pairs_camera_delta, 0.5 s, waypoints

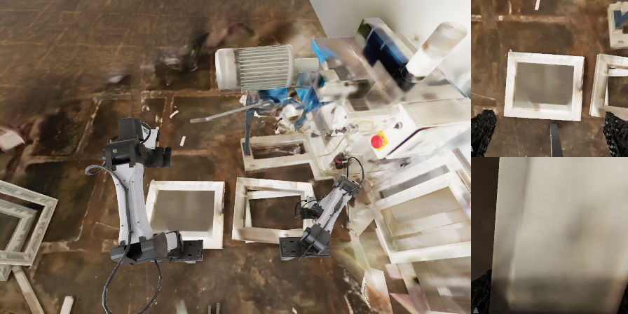R 457 357 1341, -1 29 96, 100 -6 3, 85. L -288 7 769, -3 7 100, 100 -2 3, 94. Camera 1375, 2 -51 -86

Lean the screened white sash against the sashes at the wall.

R: position x=+0 y=+0 z=+0 rotation rx=-0.1 ry=+1.5 rz=+6.4 grip=+9 | L: position x=+0 y=+0 z=+0
